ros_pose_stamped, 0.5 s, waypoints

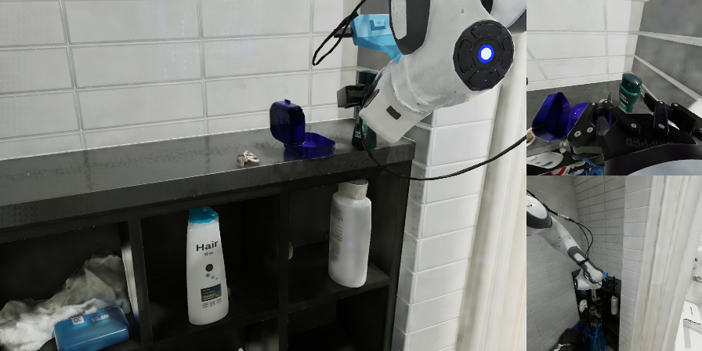R 654 -244 374, 72 -61 -33, -64 -77 1, 74. Camera 250 490 545, 62 -70 -36, -75 -66 -1
pose: {position: {x: 0.6543, y: -0.2440, z: 0.3738}, orientation: {x: 0.767, y: -0.275, z: 0.544, w: 0.200}}
gripper: {position: 0.0742}

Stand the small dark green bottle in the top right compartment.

pose: {position: {x: 0.6563, y: -0.2423, z: 0.3691}, orientation: {x: 0.772, y: -0.274, z: 0.540, w: 0.194}}
gripper: {position: 0.0749}
